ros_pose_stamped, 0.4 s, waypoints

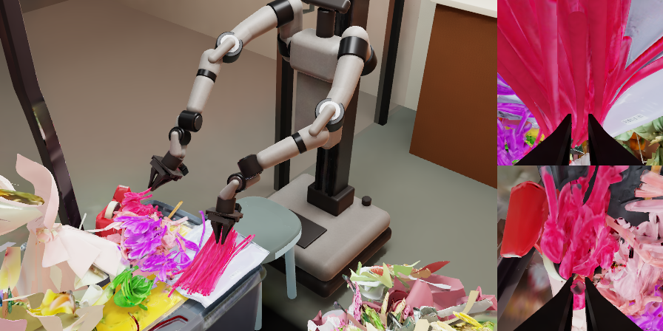R 619 -197 136, 62 -26 -74, 3 95 -31, 9. L 607 96 71, 43 18 -88, -38 92 0, 14. Camera 1562 1064 1277, -62 -55 -56, -67 75 0
right_pose: {position: {x: 0.6193, y: -0.1972, z: 0.1358}, orientation: {x: -0.038, y: 0.933, z: -0.151, w: 0.325}}
right_gripper: {position: 0.0093}
left_pose: {position: {x: 0.6067, y: 0.0961, z: 0.0713}, orientation: {x: -0.189, y: 0.951, z: 0.050, w: 0.238}}
left_gripper: {position: 0.0137}

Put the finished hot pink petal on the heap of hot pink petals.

right_pose: {position: {x: 0.6224, y: -0.1969, z: 0.1263}, orientation: {x: -0.041, y: 0.934, z: -0.151, w: 0.321}}
right_gripper: {position: 0.0000}
left_pose: {position: {x: 0.6076, y: 0.0969, z: 0.0664}, orientation: {x: -0.193, y: 0.950, z: 0.050, w: 0.240}}
left_gripper: {position: 0.0145}
